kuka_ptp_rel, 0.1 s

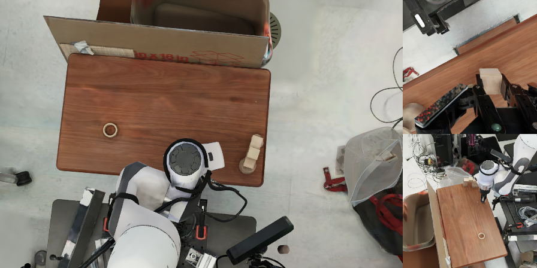R joints 3 16 -10 -143 5 159 13, 468 -64 47, 0 0 -100, 41 91 0, 29. Camera 420 -106 1411, 10 1 -99, 13 -99 0

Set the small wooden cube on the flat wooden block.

PTP_REL {A1 -0.22, A2 -0.67, A3 -0.45, A4 0.31, A5 -0.33, A6 -0.95, A7 -0.42}
GRIP(0.0)
